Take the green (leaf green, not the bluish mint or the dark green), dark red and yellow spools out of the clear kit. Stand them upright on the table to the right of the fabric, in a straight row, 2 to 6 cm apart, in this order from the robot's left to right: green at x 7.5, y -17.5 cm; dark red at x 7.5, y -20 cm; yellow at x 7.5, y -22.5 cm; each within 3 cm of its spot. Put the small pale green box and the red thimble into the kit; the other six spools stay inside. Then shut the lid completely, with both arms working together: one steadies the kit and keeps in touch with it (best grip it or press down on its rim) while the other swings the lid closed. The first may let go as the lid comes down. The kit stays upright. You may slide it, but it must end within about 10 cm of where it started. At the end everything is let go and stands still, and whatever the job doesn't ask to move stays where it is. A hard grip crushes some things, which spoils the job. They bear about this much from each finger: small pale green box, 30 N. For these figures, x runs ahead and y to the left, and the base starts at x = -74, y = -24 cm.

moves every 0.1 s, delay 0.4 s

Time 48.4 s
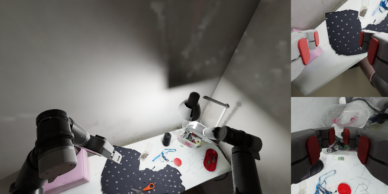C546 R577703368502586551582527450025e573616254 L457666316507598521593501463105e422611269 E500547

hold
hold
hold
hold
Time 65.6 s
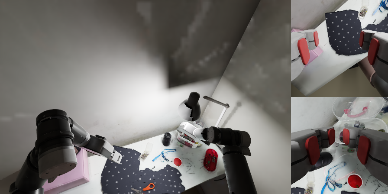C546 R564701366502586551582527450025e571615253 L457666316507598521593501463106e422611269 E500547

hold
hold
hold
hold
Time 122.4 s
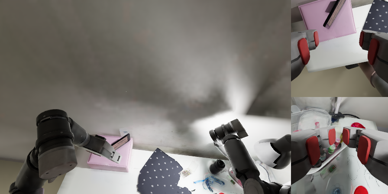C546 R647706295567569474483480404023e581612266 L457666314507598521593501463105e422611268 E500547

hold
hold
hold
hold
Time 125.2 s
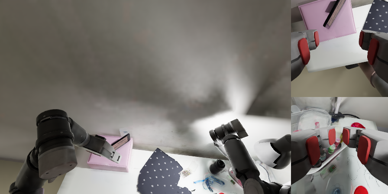C546 R647706295567569474483480404023e581612266 L457666314507598521593501463105e422611268 E500547

hold
hold
hold
hold
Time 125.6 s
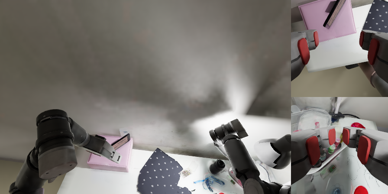C546 R647706295567569474483480404023e581612266 L457666314507598521593501463106e422611268 E500547

hold
hold
hold
hold
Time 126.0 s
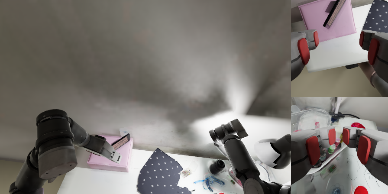C546 R647706295567569474483480404023e581612266 L457666314507598521593501463105e422611268 E500547

hold
hold
hold
hold
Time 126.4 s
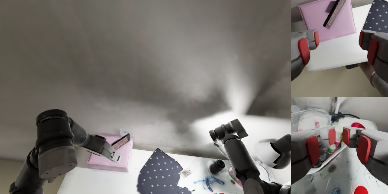C546 R647706295567569474483480404023e581612266 L457666314507598521593501463105e422611268 E500547

hold
hold
hold
hold
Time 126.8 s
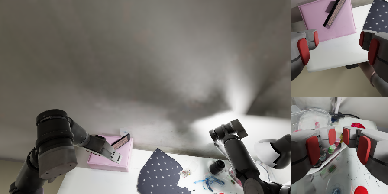C546 R647706295567569474483480404023e581612266 L457666314507598521593501463105e422611268 E500547

hold
R501501499
R501502499
R500502499
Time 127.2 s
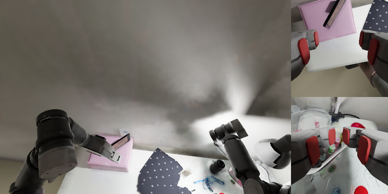C546 R647706295567569474483480404023e581613266 L457666314507598521593501463104e422611268 E500547

R501502499
R501502500
R501501499
hold
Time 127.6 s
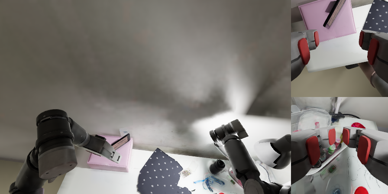C546 R647707295567569474484480403023e581613266 L457666314507598521593501463105e422611268 E500547

hold
hold
hold
hold
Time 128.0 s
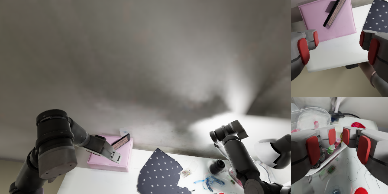C546 R648708294567569474484479404023e581613266 L457666314507598521593501463105e422611268 E500547

hold
hold
hold
hold
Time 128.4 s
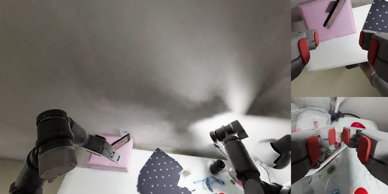C546 R648708294567569474484479404023e581613266 L457666314507598521593501463104e422611268 E500547

hold
hold
hold
hold
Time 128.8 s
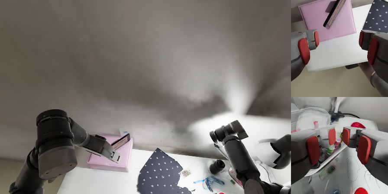C546 R648708294567569474484479404023e581613266 L457666314507598521593501463105e422611268 E500547

hold
hold
hold
hold
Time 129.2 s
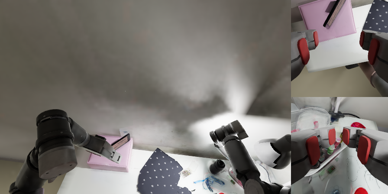C546 R648708294567569474484479404023e581613266 L457666314507598521593501463105e422611268 E500547

hold
hold
hold
hold
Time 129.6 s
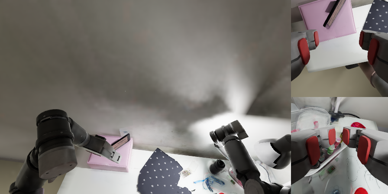C546 R648708294567569474484479404023e581613266 L457666314507598521593501463104e422611268 E500547

hold
hold
hold
hold
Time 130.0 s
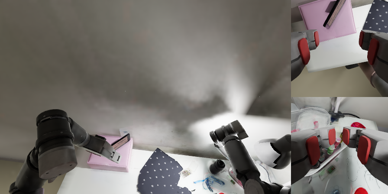C546 R648708294567569474484479404023e581613266 L457666314507598521593501463105e422611268 E500547

hold
hold
hold
hold
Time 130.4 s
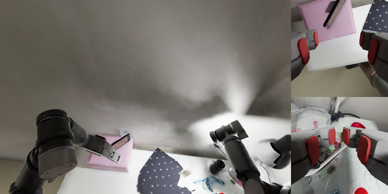C546 R648708294567569474484479404023e581613266 L457666314507598521593501463106e422611268 E500547

hold
hold
hold
hold
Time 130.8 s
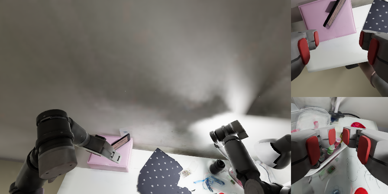C546 R648708294567569474484479404023e581613266 L457666314507598521593501463104e422611268 E500547

hold
hold
hold
hold
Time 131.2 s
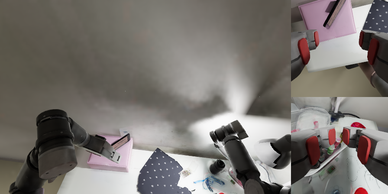C546 R648708294567569474484479404023e581613266 L457666314507598521593501463105e422611268 E500547

hold
hold
hold
hold
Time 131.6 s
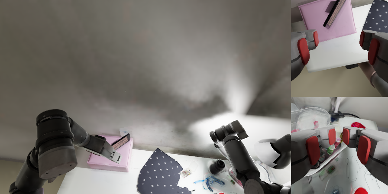C546 R648708294567569474484479404023e581613266 L457666314507598521593501463105e422611268 E500547

hold
hold
hold
hold
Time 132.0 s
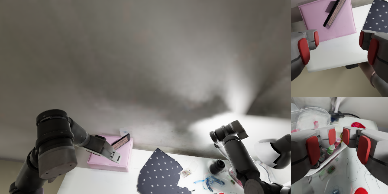C546 R648708294567569474484479404023e581613266 L457666314507598521593501463104e422611268 E500547

hold
hold
hold
hold
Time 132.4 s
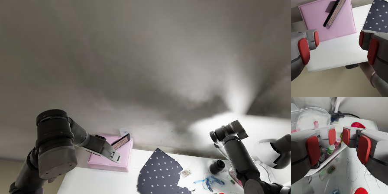C546 R648708294567569474484479404023e581613266 L457666314507598521593501463105e422611268 E500547

hold
hold
hold
hold
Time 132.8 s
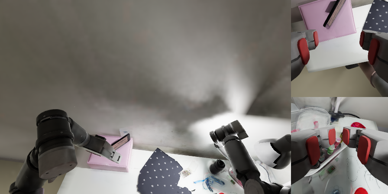C546 R648708294567569474484479404023e581613266 L457666314507598521593501463105e422611268 E500547

hold
hold
hold
hold
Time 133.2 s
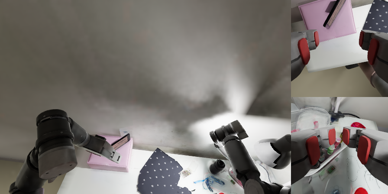C546 R648708294567569474484479404023e581613266 L457666314507598521593501463104e422611268 E500547

hold
hold
hold
hold
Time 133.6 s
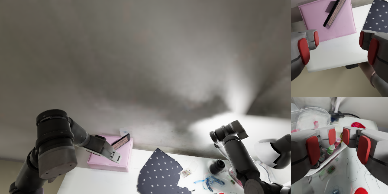C546 R648708294567569474484479404023e581613266 L457666314507598521593501463105e422611268 E500547

hold
hold
hold
hold
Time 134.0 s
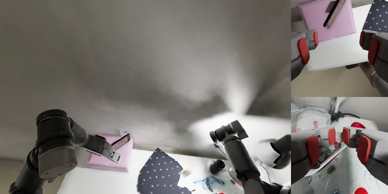C546 R648708294567569474484479404023e581613266 L457666314507598521593501463105e422611268 E500547

hold
hold
hold
hold
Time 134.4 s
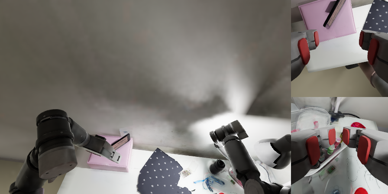C546 R648708294567569474484479404023e581613266 L457666314507598521593501463104e422611268 E500547

hold
hold
hold
hold
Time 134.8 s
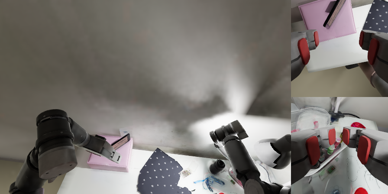C546 R648708294567569474484479404023e581613266 L457666314507598521593501463105e422611268 E500547

hold
hold
hold
hold
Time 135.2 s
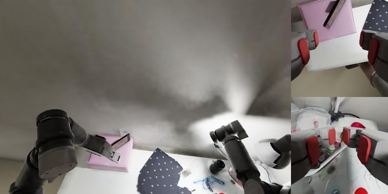C546 R648708294567569474484479404023e581613266 L457666314507598521593501463105e422611268 E500547

hold
hold
hold
hold
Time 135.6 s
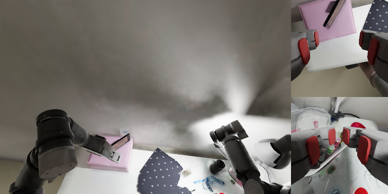C546 R648708294567569474484479404023e581613266 L457666314507598521593501463105e422611268 E500547

hold
hold
hold
hold
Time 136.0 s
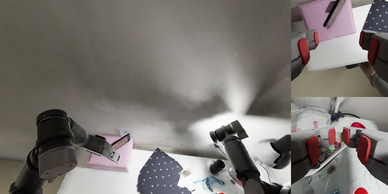C546 R648708294567569474484479404023e581613266 L457666314507598521593501463106e422611268 E500547

hold
hold
hold
hold
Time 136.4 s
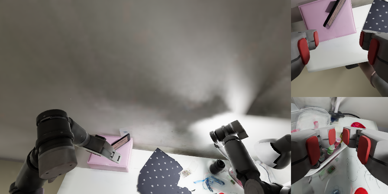C546 R648708294567569474484479404023e581613266 L457666314507598521593501463105e422611268 E500547

hold
hold
hold
hold
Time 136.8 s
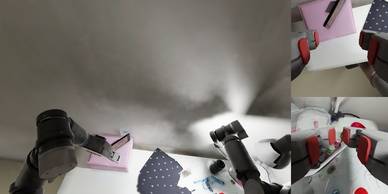C546 R648708294567569474484479404023e581613266 L457666314507598521593501463104e422611268 E500547

hold
hold
hold
hold
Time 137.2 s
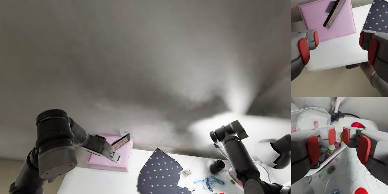C546 R648708294567569474484479404023e581613266 L457666314507598521593501463106e422611268 E500547

hold
hold
hold
hold
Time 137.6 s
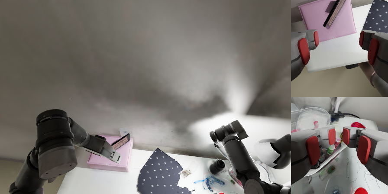C546 R648708294567569474484479404023e581613266 L457666314507598521593501463104e422611268 E500547

hold
hold
hold
hold
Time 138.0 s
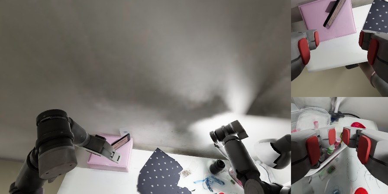C546 R648708294567569474484479404023e581613266 L457666314507598521593501463105e422611268 E500547

hold
R500500502
R500500503
R500500502
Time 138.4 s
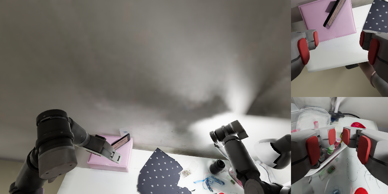C546 R648708294567569474484479404023e581613266 L457666314507598521593501463105e422611268 E500547

R501501501
R501502500
R501502500
R501502500
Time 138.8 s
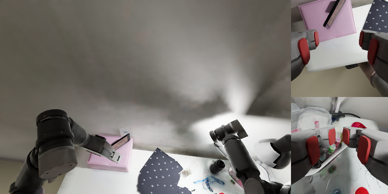C546 R648708295567569474484479404023e582612267 L457666314507598521593501463104e422611268 E500547

R501501500
R501501500
R501502500
R501502500
